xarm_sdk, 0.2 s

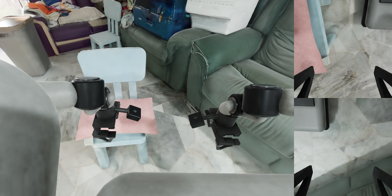R 343 -177 549, -1 0 -100, 100 1 -1, 89. L 359 196 564, 3 4 -100, -100 -3 -3, 89. Base. Camera 61 58 1005, 72 1 -69, 2 -100 0
right.set_servo_cartesian([343.2, -176.7, 549.1, -179.6, -0.2, 90.8])
right.set_gripper_position(843)
left.set_servo_cartesian([358.6, 196.2, 564.1, -178.1, 2.0, -88.2])
left.set_gripper_position(839)
base.move(0.0, 0.0, 0.0)

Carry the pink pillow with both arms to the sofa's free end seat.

right.set_servo_cartesian([343.4, -176.8, 549.3, -179.6, -0.1, 90.7])
base.move(4.4, 9.2, -0.1)
